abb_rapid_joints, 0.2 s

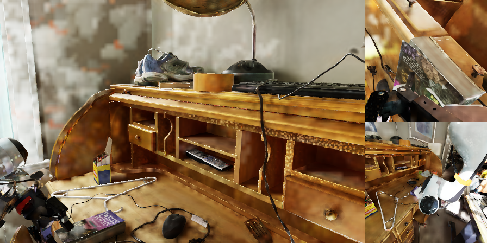R joints 29 35 -15 -129 -76 135 68, 504 -34 11, 25 -75 -61, -20 57 -79, 85. Camera 232 -658 461, 77 61 -18, 62 -79 1
MoveAbsJ [28.8,35.1,-14.5,-129.2,-76.0,134.7,67.6], vmax, fine, tool0;
g_MoveTo 85.2;

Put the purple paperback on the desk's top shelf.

MoveAbsJ [28.4,34.7,-14.9,-129.4,-76.7,135.4,67.2], vmax, fine, tool0;
g_MoveTo 80.0;
